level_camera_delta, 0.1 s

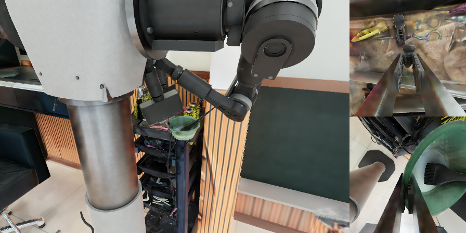R -20 357 702, 27 95 18, 90 -32 29, 4. L -23 418 1015, 22 97 -11, -48 1 -88, 15. Camera 462, 0 40 92, 100 1 0

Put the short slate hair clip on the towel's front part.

R500500500500500500496 L468508460500494500485
